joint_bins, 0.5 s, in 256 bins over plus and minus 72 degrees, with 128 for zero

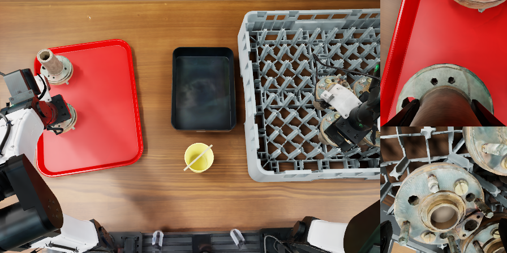R joints -23 88 68 -61 3 -64, 276 -369 145, 13 -9 -99, 65 -74 16, 95. L joints 24 99 59 -26 0 -1, 356 394 72, 37 15 -92, 39 -92 0, 46. Camera 42 30 909, 30 -1 -95, -3 -100 0

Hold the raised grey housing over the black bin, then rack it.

129 124 128 127 126 131 255 128 128 128 122 133 125 0
